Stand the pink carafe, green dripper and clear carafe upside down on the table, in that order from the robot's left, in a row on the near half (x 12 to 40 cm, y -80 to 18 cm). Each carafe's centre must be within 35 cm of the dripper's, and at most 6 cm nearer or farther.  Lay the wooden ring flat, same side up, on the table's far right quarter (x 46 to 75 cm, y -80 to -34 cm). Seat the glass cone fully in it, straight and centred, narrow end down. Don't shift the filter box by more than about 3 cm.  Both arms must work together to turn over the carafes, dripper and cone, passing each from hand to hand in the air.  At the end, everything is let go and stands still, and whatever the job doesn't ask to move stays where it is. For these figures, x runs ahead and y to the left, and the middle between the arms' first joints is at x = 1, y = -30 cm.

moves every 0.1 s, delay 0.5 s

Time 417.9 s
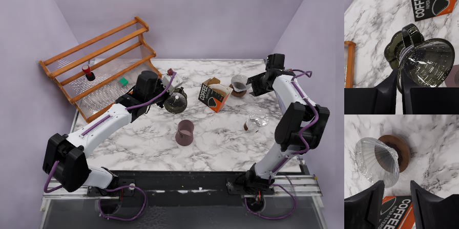C561 R601684393515584552534545417044 L500662366562547563560524423005

R471467472498481508500 L510483495522510501496
R469467470499481509500 L511482494522511501496
R468469469499481509500 L512482493522511500496
R465469467499480509500 L512482492522511500496
R463470467500479509500 L512484490522511500496
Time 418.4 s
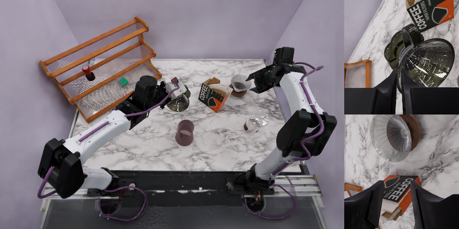C561 R595670388500583556543550425044 L503657365568535565549544425005

R462473467500480509500 L511484489522511500496
R459474465500479509500 L511484488522511500496
R457474465500478509500 L510483488523511500496
R458475466500479509500 L510484487523511500496
R458476465500479510500 L510485486523511501496
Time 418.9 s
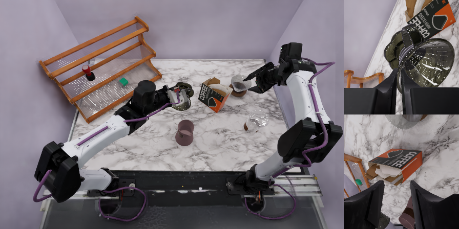C561 R586659379482582554552555434044 L506653363574525562538560430005

R458478463500479510500 L510487485523511501496
R459479463500480510500 L509487484522510500496
R459480463500479510500 L508489483522510500496
R458482462499479511500 L507490483522511500496
R459485463499480511500 L507489483522511500496
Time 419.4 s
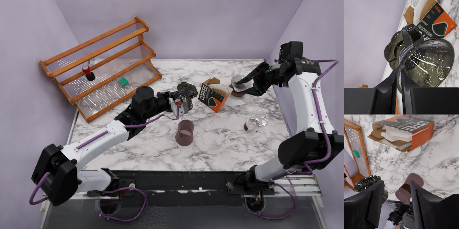C561 R574651369464579549560560447044 L509650359581516557528575439005

R458488462498480511500 L507491482523511500496
R458490460498480511500 L506492481523511500496
R460495460497480510500 L506494480522511500496
R471500470496485508500 L504494485517508499496
R475502474496487507500 L503493486516507499496
